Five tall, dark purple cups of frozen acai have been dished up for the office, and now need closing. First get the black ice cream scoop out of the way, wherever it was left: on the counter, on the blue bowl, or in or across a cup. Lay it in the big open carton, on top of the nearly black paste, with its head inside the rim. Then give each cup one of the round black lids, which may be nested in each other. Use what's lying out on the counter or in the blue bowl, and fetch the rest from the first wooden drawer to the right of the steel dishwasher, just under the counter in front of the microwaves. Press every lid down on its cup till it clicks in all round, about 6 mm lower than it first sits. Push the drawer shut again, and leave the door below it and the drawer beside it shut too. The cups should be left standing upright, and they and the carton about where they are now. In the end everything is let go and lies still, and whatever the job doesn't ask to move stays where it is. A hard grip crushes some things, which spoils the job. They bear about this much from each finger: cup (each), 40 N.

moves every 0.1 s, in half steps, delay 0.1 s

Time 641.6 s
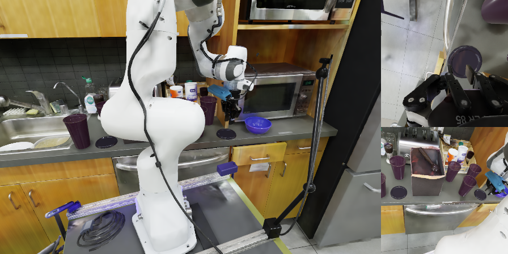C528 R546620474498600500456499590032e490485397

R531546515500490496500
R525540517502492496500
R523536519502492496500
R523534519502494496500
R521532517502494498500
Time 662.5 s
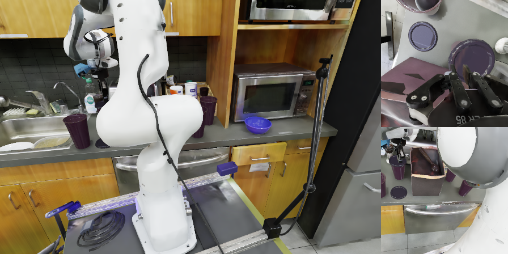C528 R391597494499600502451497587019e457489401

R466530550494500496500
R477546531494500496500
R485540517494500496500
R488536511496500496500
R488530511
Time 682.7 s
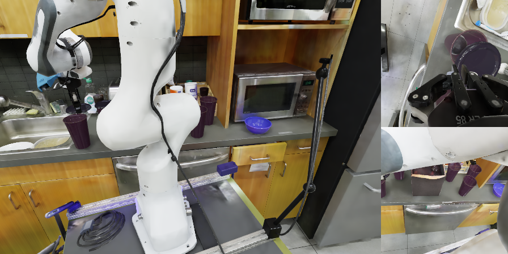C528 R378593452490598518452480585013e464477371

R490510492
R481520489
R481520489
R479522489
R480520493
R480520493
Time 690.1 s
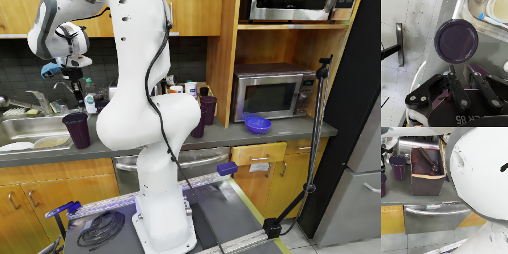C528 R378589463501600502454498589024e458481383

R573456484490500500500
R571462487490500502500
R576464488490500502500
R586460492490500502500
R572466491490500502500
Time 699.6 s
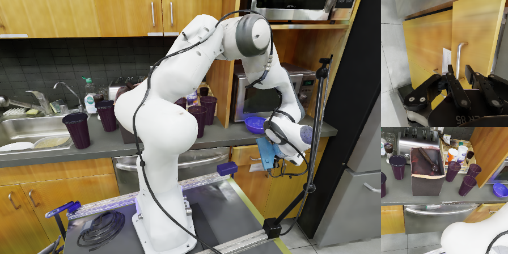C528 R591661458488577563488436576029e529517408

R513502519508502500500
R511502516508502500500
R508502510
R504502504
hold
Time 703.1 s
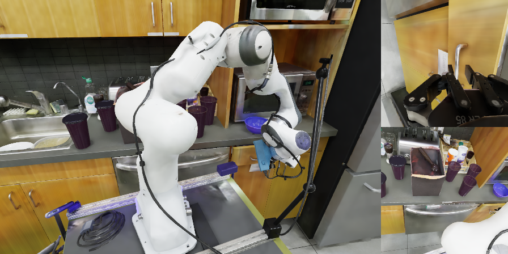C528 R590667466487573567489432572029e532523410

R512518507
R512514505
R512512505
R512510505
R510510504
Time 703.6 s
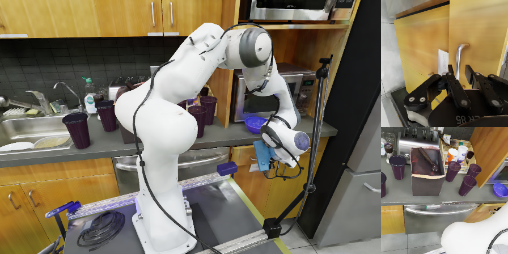C528 R590668467488574567489432573029e532524411

R506508502
R504504500
hold
hold
hold
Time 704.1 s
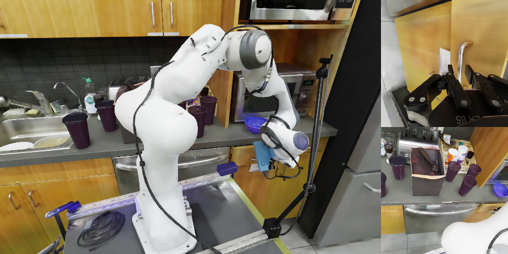C528 R591670467489574566488433573029e532525411

hold
R500498498500500500472
R500498500500500500472
R500498500500500500475
R498498500500500500484
R498500498500500500492
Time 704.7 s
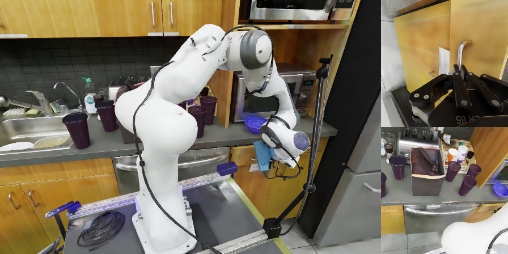C528 R591669467489574566489433573008e532525411

R498500498500500500492
R498500498500500500492
R498500498
R498500498
R498500498
R498500498
R498500496
R498500498
R498500498
R498500498
R498500498
R498500498
R498500498
R498500498
R501500478
R506500460
R511500429494500498492
R515500401488500499492
R515500397486500499492
R518500383482500499492
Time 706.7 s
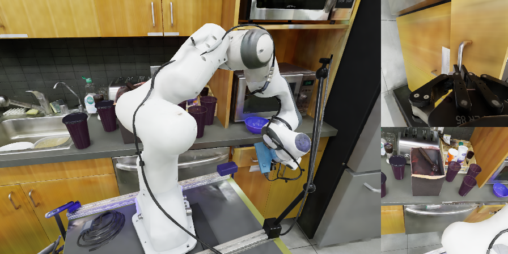C528 R592669463490575566488433574008e533524409

R518500377480500497492
R517500387482500499492
R517500385480500497492
R518500381478500497492
R517500391480500497492
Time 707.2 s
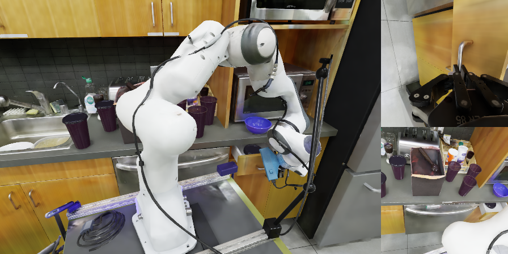C528 R595669447490580560487439579008e534521407

R517502385478500497492
R518502381478500497492
R517502391478500497492
R517502385478500497492
R517502387478500497492
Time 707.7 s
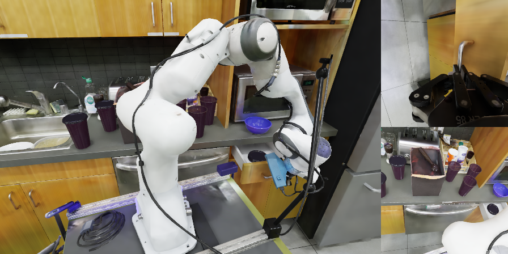C528 R597669432491584553486446583008e534520404

R515502391478500497492
R512502413482500499492
R510502423484500499492
R509502432484500499492
R507502436484500499492
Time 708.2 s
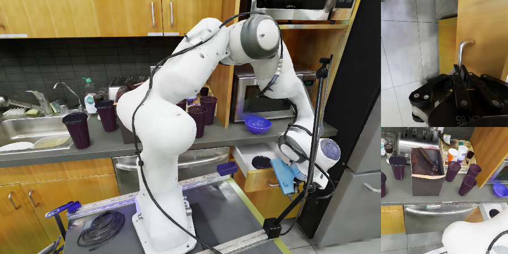C528 R600669420492588547486452587008e535519403

R507502438486500499492
R507502440486500499492
R507502444486500499492
R505502446486500499492
R505502446488500499492
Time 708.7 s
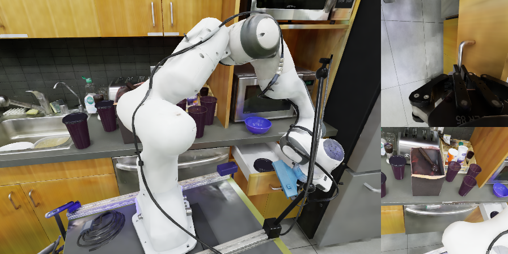C528 R600669415493590544485456588008e535518402

R505502446488500499492
R504502452488500499492
R504502458490500500492
R502502464490500500492
R502502466490500500492
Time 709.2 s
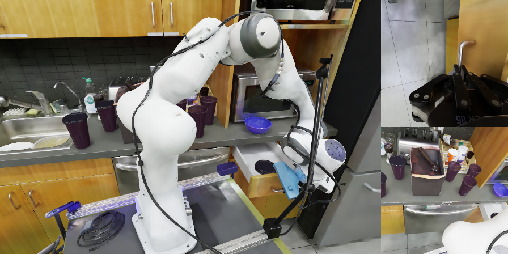C528 R601669412493590542485457589008e535518402

R502502468492500500492
R502502468492500500492
R502502468492500500492
R502502468492500500492
R502502468492500500492
R502502468492500500518
R502502468492500500518
R502500468492500500518
R497500476494500502508
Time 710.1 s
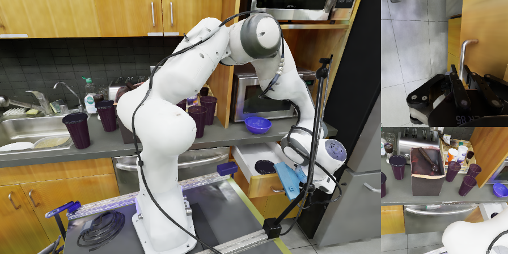C528 R602670410494591541485459590022e535518402

R495498486
R493498488
R494498492
R494498494
R494500498
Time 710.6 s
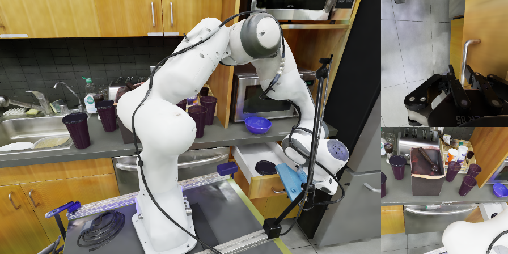C528 R602670408494592539485460591027e535518402

R494500500
R492500502
R494496502
R494494500
R498474492
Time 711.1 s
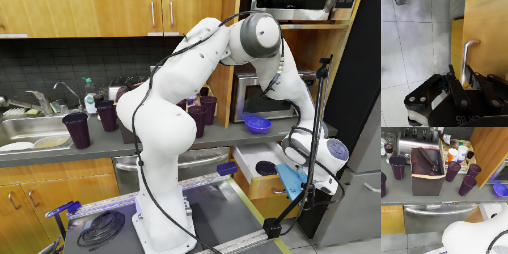C528 R602670407494592538486461591027e535518402

R499454484
R499432488498498498500
R500414498496496496500
R495394524486492493500
R488378551475488489500
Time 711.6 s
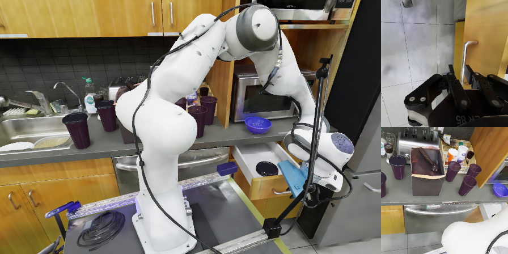C528 R602663402493594534484466593027e531514402

R480384585467484486500
R469396610465482486500
R468424618465484488500
R471446610467484490500
R482464585474488491500
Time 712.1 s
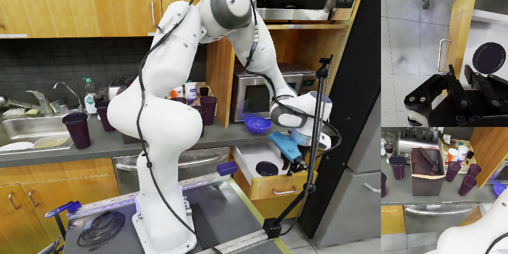C528 R598645417496599511472489595027e514503408

R500454578484492493500
R516438579492496494500
R521448571
R515462561
R506478550
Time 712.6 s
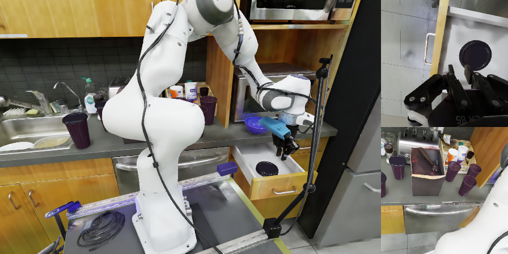C528 R597638430501600499467502594027e504502414

R502486540
R500488538
R498490540
R498490544
R498492540
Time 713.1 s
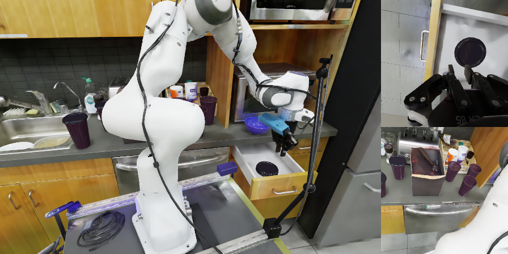C528 R597636434502600499467502595027e503501414

R500492534
R501494528
R503496524
R503496524
R503496524
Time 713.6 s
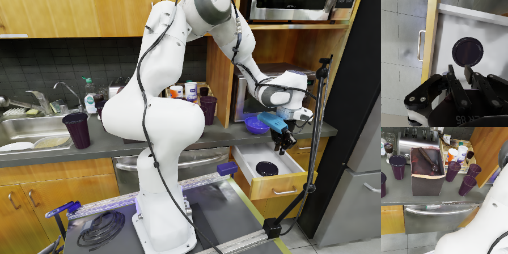C528 R597636436501600499467501595027e503501414

R503496522
R505500514
R504504508
R502506502
R502506500
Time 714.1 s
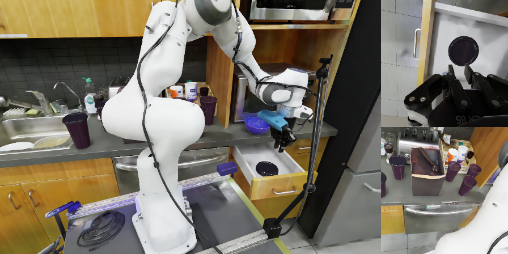C528 R597635438500600500467500594027e503502414

hold
hold
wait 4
R498474502500496500500
R500450502500490500500
R504472502500480500500
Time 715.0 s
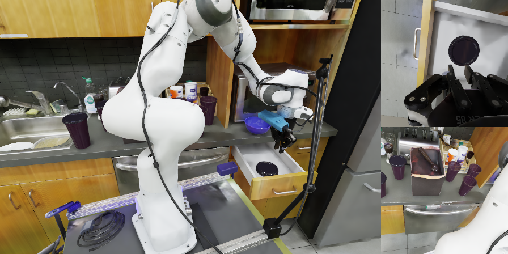C528 R598635439500600500466500594027e504502415

R506498500500472500500
R506538496500468502500
R510570494498466502500
R518582495498470498500
R522588497500472496500
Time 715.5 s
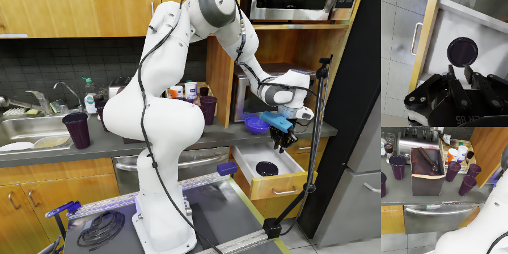C528 R598637439498600500453499588027e506503414

R520586501500474496500
R518576503500476496500
R518562503500478494500
R518544503502484494500
R516534503502488494500
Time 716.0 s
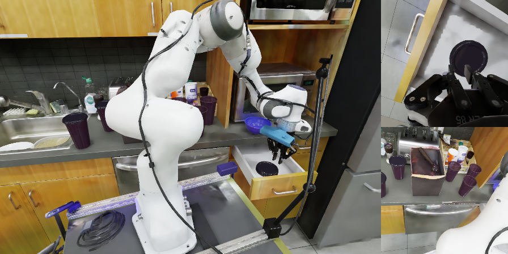C528 R599652439497600499442499581027e513511418

R516528503502490494500
R514524501502492494500
R514522501502492494500
R512522499502492494500
R512522499502492494500
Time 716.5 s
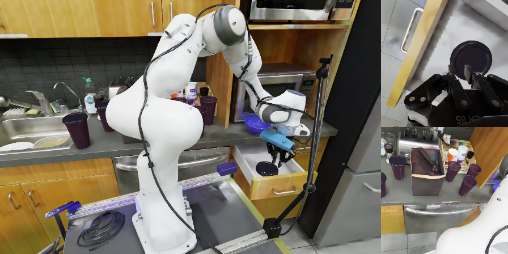C528 R599656439498600500439499579027e515514419

R512522499502494496500
R514518499502494496500
R514512499502494494500
R514506501502496494500
R512504501500496494500
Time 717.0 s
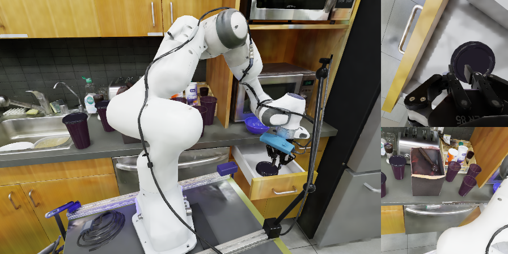C528 R599659439497600500438498578027e516516419

R512502501500496494500
R510502500500496494500
R508502500500496496500
R504502500
hold
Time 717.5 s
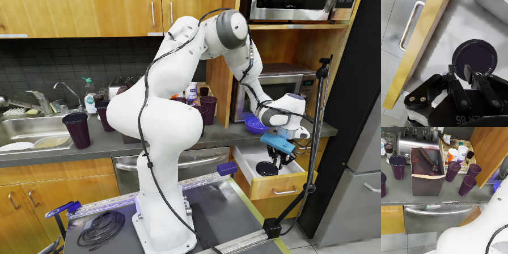C528 R601660439499600500437499578027e516517419

hold
hold
hold
hold
hold
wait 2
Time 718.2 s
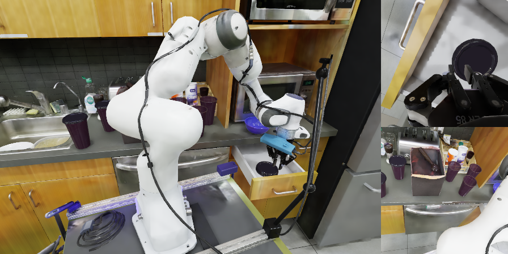C528 R601660439499600500436500577027e516517420

hold
R500512498
R500522498
R500530498
R502532500
R502528504
R504526504
R504522504
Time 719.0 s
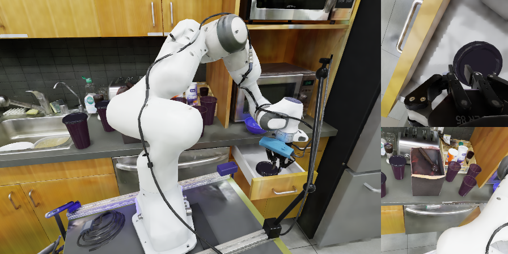C528 R600664439500600499437501577027e517520421

R504522504
R504520504
R504516504
R504510504
R504506504
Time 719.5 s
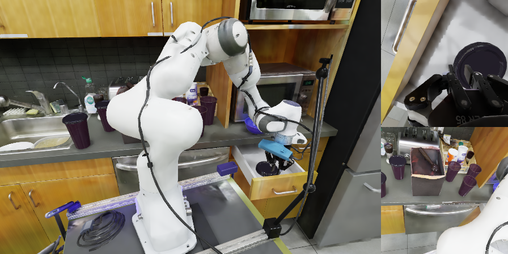C528 R600667439500600498437501577027e517522422

R504502504
R504504504
R504502502
hold
hold
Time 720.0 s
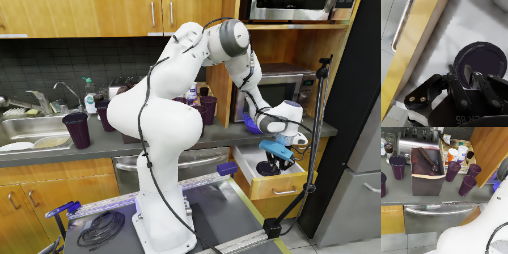C528 R601668439500600500437500577027e519523422

R496502500
R494502500
R494502500
R494502498500500500474
R492502498500500500474
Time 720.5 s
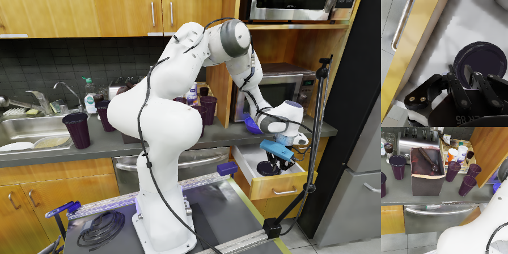C528 R601668439500600500437500577025e519523421

R492502496500500500477
R492504492500500500486
R492504492500500500491
R492504492500500500491
R492502492498500500491
R492502492
R492502492
R492502492
R492502492
R492502492
R496494496
R500486500
R494460502
R490434504
R471394513
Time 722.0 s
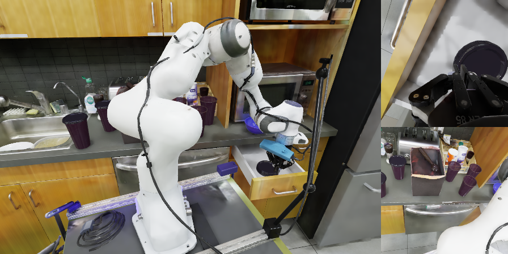C528 R602667440500600501436500577010e518521421

R447364517
R413350524
R416384512498504506491
R404390511498504506491
R394396509496506506491
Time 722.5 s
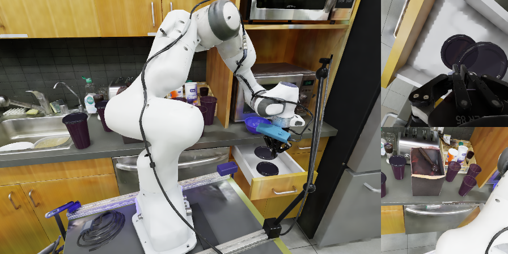C528 R597648448503600502435500576010e509509418

R385390514494506506491
R371384524496504506491
R365382528498504506491
R363384527498506508491
R363386525498506508491
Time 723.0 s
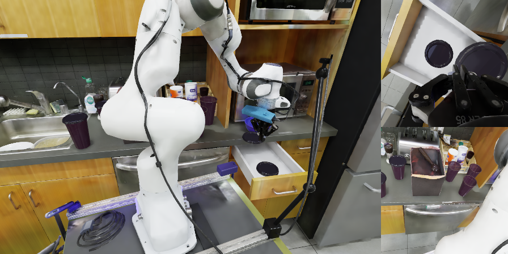C528 R581630457504600501435502576010e495496411

R367386520498506508491
R373384520498506508491
R377382518498506510491
R381382516498506510491
R377390514498506510491
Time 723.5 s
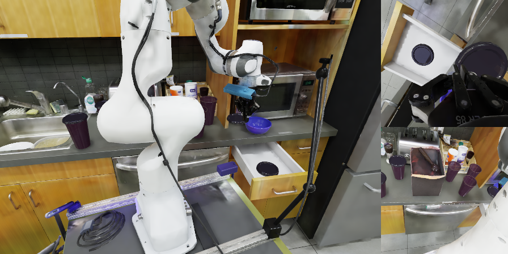C528 R562610467504600501435502576010e487484395

R370398512498504508491
R374422506498504508491
R378444502496504508491
R386462497496504506491
R417480488494504506491
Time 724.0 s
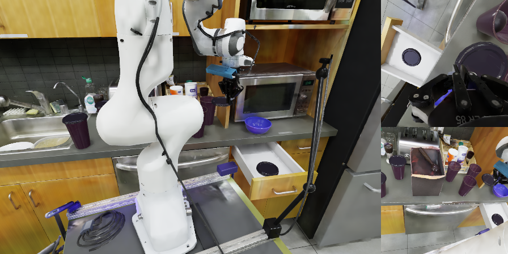C528 R542592475502600503435499576010e487479379

R419490488494504504491
R423494488492504504491
R423496488492504502491
R427496489492502502491
R439498485492502502491
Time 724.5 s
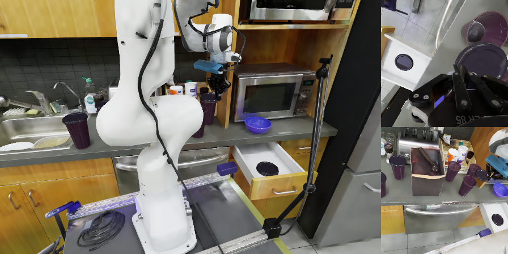C528 R530590479501600503436498576010e487478375

R451504480492504502491
R461510476492504502491
R467514476492504502491
R469514475494502502491
R469514477494502502491
